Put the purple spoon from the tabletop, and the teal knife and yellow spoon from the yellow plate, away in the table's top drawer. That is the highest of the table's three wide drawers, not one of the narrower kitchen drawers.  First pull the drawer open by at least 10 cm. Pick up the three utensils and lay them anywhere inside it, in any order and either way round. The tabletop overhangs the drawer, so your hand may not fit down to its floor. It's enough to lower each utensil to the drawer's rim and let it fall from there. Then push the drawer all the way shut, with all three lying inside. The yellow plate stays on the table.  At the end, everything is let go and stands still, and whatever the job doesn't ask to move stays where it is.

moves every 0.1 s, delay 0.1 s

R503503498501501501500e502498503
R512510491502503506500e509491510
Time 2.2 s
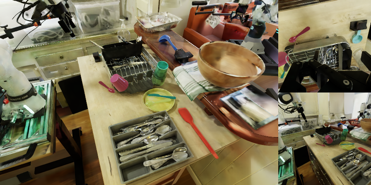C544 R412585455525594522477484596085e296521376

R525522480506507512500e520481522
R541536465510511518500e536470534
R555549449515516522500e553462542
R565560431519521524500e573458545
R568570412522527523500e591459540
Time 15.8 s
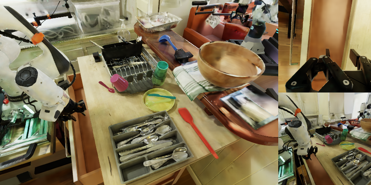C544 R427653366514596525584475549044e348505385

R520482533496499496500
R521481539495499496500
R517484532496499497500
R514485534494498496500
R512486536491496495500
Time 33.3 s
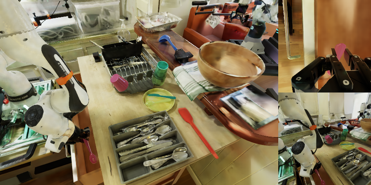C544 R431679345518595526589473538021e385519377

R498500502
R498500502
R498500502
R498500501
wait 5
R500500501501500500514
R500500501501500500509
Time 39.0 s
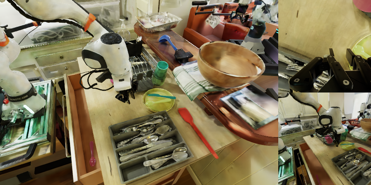C544 R493639379515598510561483577030e383516393

R541510525495492501500
R542511527495492500500
R544511528495492500500
R548510531495491500500
R540510527496493501500
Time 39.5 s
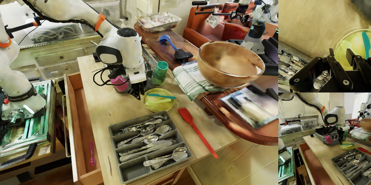C544 R506638386515599506552487584030e391521395

R541511528496492501500
R543512530495491501500
R548511533494490500500
R540512529495492500500
R539513529496492501500
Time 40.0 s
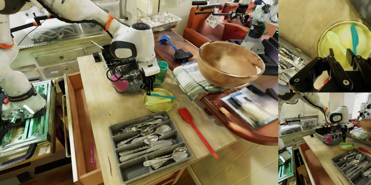C544 R518637394516599501543492590030e398527398

R537513527496493501500
R536512526496493501500
R534512526496493500500
R530513524497494500500
R523513521498495501500
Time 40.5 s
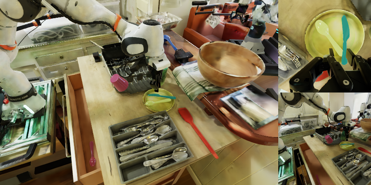C544 R528637399516599498536496593030e404534401

R519513519498496501500
R517513518499496501500
R516512518499496501500
R516513519499496501500
R515514520499495500500
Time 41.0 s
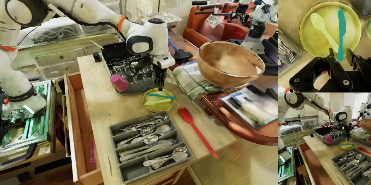C544 R532637400516599497534498594030e407538402

R515515521499495500500
R512515521499495501500
R510516520499495501500
R507516519500496501500
R506515518500496501500
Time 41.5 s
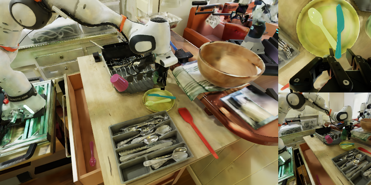C544 R535637402517599496533499594030e409541402

R505514516500497501500
R505513516500497501500
R504512515500497501500
R503509515
R502506512
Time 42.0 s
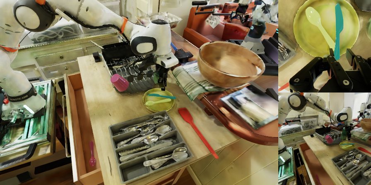C544 R536640404516599495531499595030e410543403

R500502508
R499499504
R498498502
R498498501
R498498501
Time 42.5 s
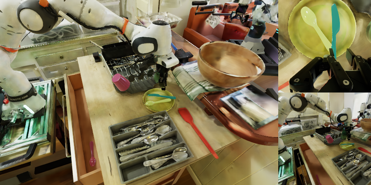C544 R537641405516599496530499595030e411545404

R498499501
R498512500501500502500
R498526500501500503500
R499525500
R501531499502500502500
R504530498502500502500
R505528497503500502500
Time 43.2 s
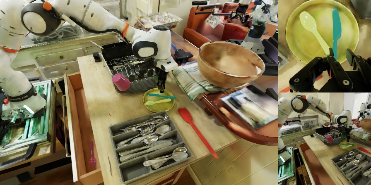C544 R534649406512599495529501596030e413547404

R506522497
R506518496
R506515496
R506511496
R506510496
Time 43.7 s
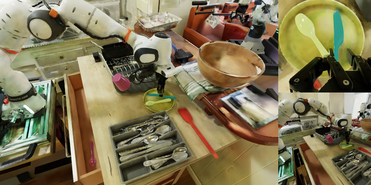C544 R535655406510599496529501596030e415551404

R506511496
R506512497
R505513497
R505514498
R506514498
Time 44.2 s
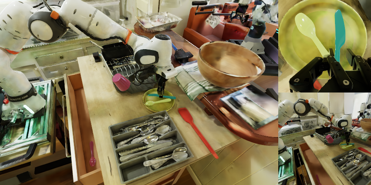C544 R534658406509600496529501596030e416553403

R507511498502501498500
R508507497502501497500
R509504497502501497500
R509502497502501497500
R509502497502501497500
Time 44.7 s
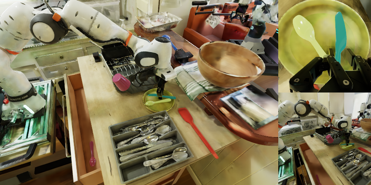C544 R534660406508600496529501596030e416554403

R508502497502501497500
R508502497502501497500
R505502496
R503501496
R501500497
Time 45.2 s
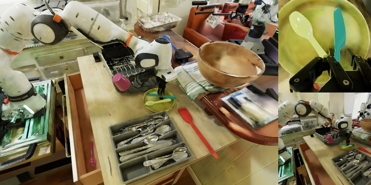C544 R536661406510599498530499595030e417555403

R500499498
hold
hold
hold
R499499500500500500470
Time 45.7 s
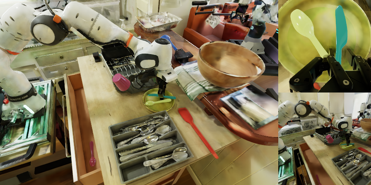C544 R536660405511599498530499595030e417555403

R499499500500500500470
R499499500500500500473
R499499500500500500481
R499500500500500500489
R499500500500500500489
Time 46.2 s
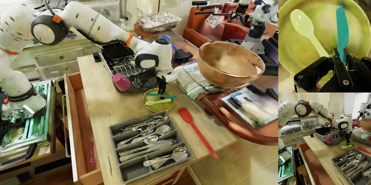C544 R536660405511599498530499595012e416554403

R499500500500500500489
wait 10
R496486499
R494473498500502500490
R484454492501504500490
R474440486502505501490
R462448477503509502490
R453461472504511503490
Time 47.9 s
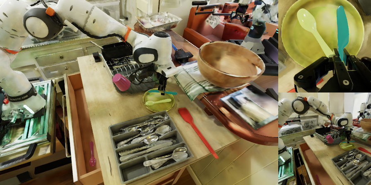C544 R534646402514599500533495594011e411545401

R447476469505513504490
R458488477503511504490
R460494477503511502490
R461496477503511501490
R458497473504513501490
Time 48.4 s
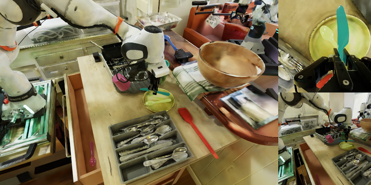C544 R521642394511599504542492590011e403533397

R467496478503511500490
R466494476503511500490
R464493476503511500490
R460493472504512500490
R468493478503510500490
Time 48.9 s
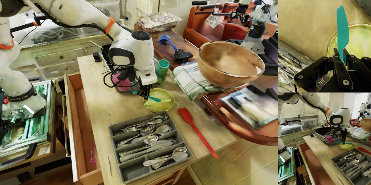C544 R509642385510599508553488584011e396525394

R467493477503510500490
R466493477503510500490
R462494473504511500490
R471494478503509500490
R469493477503509499490
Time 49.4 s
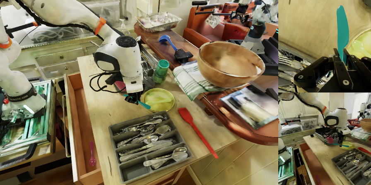C544 R496642375511599511562485577011e389520391

R468493477504510499490
R463494474505511499490
R471494479503509499490
R470493477504509499490
R468493478504511499490
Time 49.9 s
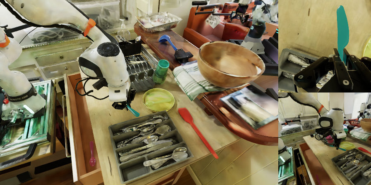C544 R484642367512598515572481567011e381515388

R464494474505513500490
R472494479504510500490
R471494478504510499490
R470494478505511499490
R465494475506513499490
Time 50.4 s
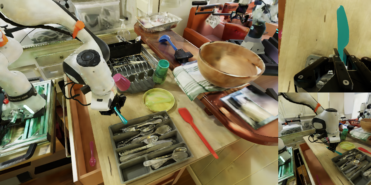C544 R473642359514597519580478556011e375512386

R474494480504510499490
R472493479504510499490
R470494480505511499490
R465495477506513499490
R473495481504510499490
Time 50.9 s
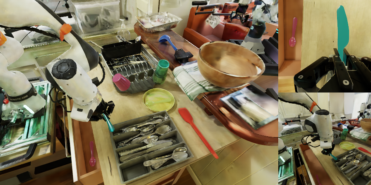C544 R459643351517596523588475541011e368509384

R471495481502506499490
R469496483501503499490
R464497481
R473496484
R472499483
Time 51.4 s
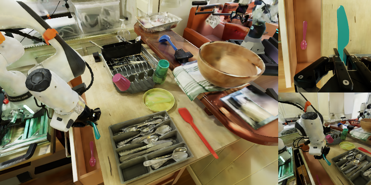C544 R447645345517595524589475537011e363508383

R470502483
R465506480
R474503484
R482513487
R488522489
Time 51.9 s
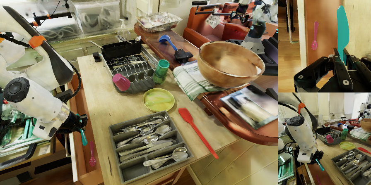C544 R435649341517595525589474537011e360508382

R492526490
R496536489
R501543489
R505542489
R508542490
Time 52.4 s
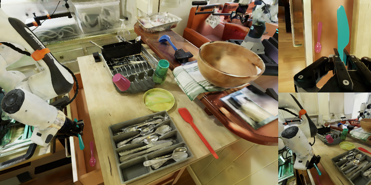C544 R430661341519595525589473537011e367510380

R512538489
R514533488
R514526488
R514521488
R515517488
